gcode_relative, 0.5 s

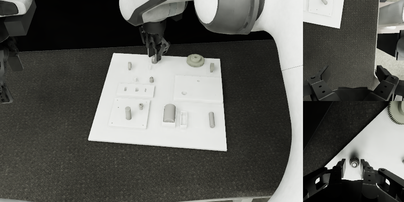R 700 -53 39, 0 0 -100, -82 -57 0, 29. L 323 255 296, -4 -1 -100, -100 -1 4, 85. Camera -124 14 706, 67 -4 -74, -8 -100 -1

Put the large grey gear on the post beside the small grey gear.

T1 G91 G1 X-2.2 Y-28.3 Z29.6 A-0.3 B-0.1 C4.3 S36.6
